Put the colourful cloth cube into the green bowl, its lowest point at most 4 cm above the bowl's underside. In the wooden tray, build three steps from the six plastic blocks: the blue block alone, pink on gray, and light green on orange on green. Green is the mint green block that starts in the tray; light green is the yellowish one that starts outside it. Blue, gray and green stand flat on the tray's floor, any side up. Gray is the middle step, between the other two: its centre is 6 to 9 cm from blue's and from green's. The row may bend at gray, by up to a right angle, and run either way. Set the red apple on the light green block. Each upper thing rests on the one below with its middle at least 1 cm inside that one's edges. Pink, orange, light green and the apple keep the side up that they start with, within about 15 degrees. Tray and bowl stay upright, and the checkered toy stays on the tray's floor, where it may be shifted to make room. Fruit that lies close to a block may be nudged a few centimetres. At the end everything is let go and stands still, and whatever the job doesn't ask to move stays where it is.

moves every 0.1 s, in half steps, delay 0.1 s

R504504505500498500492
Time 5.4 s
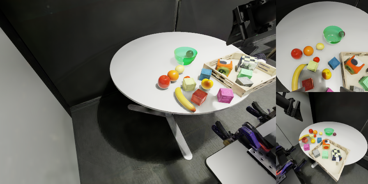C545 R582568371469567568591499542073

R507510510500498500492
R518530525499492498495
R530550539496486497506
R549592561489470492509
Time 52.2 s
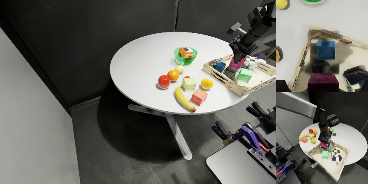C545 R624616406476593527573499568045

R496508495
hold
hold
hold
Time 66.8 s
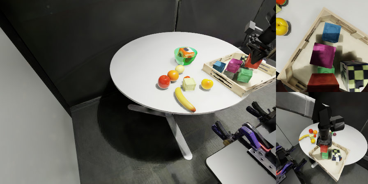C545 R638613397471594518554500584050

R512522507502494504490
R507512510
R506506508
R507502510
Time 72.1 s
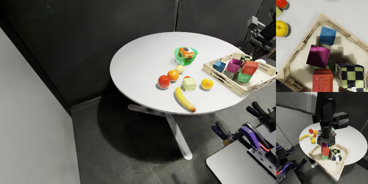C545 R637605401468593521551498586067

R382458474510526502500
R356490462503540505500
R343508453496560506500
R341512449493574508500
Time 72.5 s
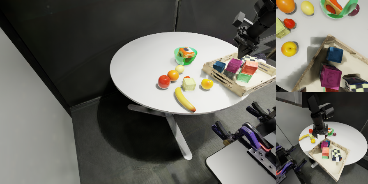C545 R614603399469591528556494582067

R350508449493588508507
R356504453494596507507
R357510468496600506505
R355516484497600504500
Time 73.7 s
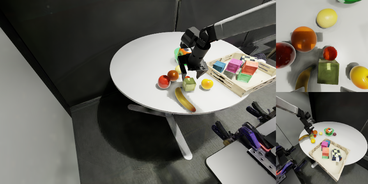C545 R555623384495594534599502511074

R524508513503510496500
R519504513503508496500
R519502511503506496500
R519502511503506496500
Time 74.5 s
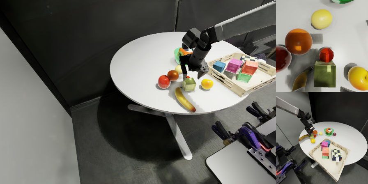C545 R558624385497593535600501507074

R506500504
hold
hold
hold
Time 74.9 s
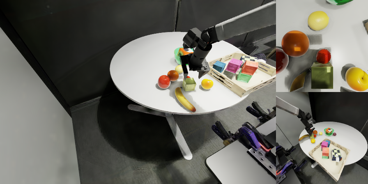C545 R559624386498593536600500506074

hold
R492490515504498503500
R482482533507498506500
R482500542507498506500
R482518551507498506500
R491546528501498502500
R502566504495496498500
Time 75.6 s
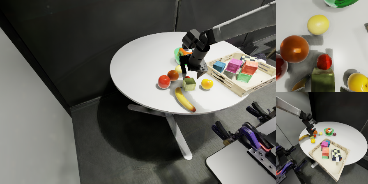C545 R558628389498593537600501505074

R500552496495496498500
R500540491495496498500
R499524494497496499500
R496514497
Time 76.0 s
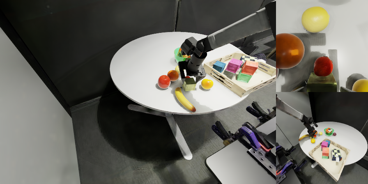C545 R559636390499593536600500504074

R498508496
R497506495
R497506495
R498504496
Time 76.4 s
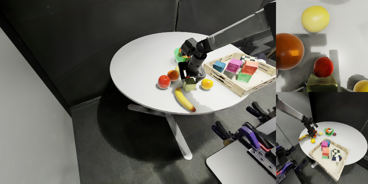C545 R559637390498593536600500504074

R496504497
R496504497
R496504497
R496502497
R496500500
R496498500
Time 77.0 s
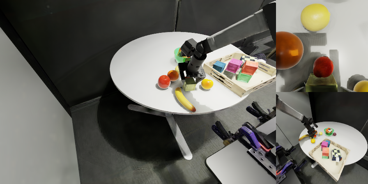C545 R559638390499593536600500505074

hold
R498498501498500501460
R498498501500500500460
R498498501500500500460
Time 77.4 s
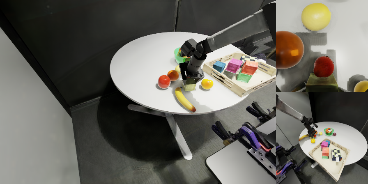C545 R559638389498594535600500506054

R499496503500500500460
R487444524512500507460
R473390546522502514460
R476356542525504515460
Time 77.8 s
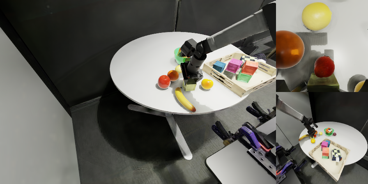C545 R559638389498594535600500506045

R477324544526508517490
R507304539526516517490
R535302537525522515490
R596346525518534509490
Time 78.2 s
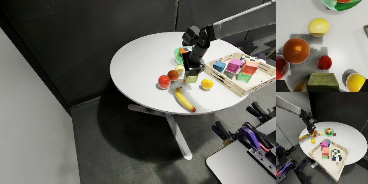C545 R559621390497593537600501504045

R643392521513540505490
R673420520509544500490
R685438507503546496490
R677424522508542498490
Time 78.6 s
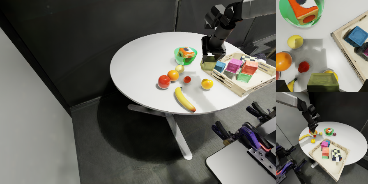C545 R581606394504592539599503483045

R669402535518540500490
R668414537514536498490
R668430542510534498490
R660436535507526497490
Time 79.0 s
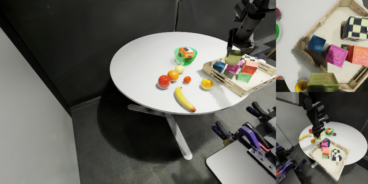C545 R611601397514593534591501460045

R650450526505520497490
R612498507497510499490
R582536495494504501490
R541546494
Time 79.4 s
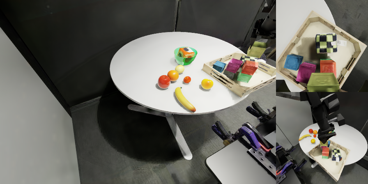C545 R636597400521593531585499447045

R514546496
R497534493496496502490
R495522494
R497512495
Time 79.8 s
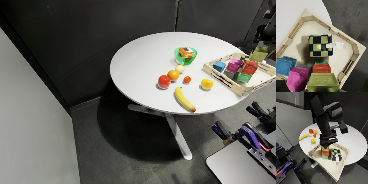C545 R640603400521593530585498447045

R498508496
R498504496
R498504496
R498504496
R498504496
R498504496
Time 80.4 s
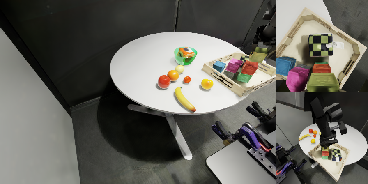C545 R640604400520593530585498447045

hold
hold
R500496500
R500496500
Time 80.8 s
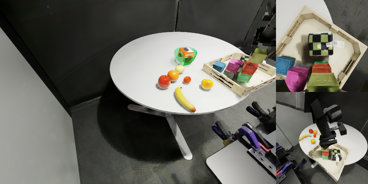C545 R640605399520594529585498447045

R500496500
R500496500
R500494500
R500494500
R500498504
R501504506
R502516510
R502530510
R502536504
R500538496495500503490
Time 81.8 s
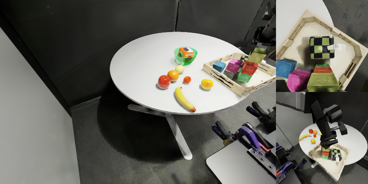C545 R640605401521592532585499447045

R500534496495500503490
R498530496495500503490
R498524496494500501490
R499522498494500501490
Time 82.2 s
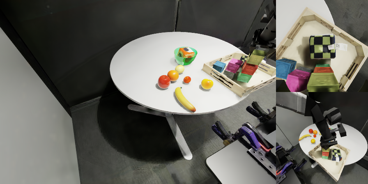C545 R640608401520592532585500448045

R501520497
R501520497
R501518497
R501514497
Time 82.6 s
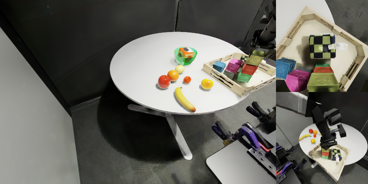C545 R640609401520593531585500448045

R500508500
hold
hold
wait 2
R500498500500500500524
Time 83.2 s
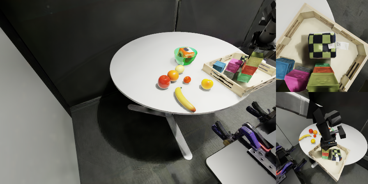C545 R640611401519593530585499448045

R500498500500500500524
R500498500500500500523
hold
R503446516514500498500
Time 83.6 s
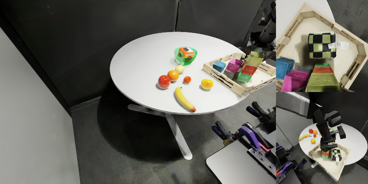C545 R640611401519593530585499448070

R506396531527498496500
R496364533529494495500
R485338534531488494500
R474326519530484493500
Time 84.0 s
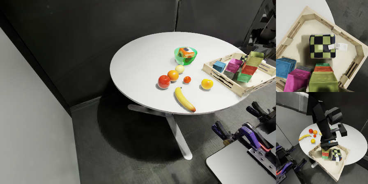C545 R640605401519593531586499448068

R460326508528480493500
R421374491522476494500
R392422483516474497500
R357470475514470496500
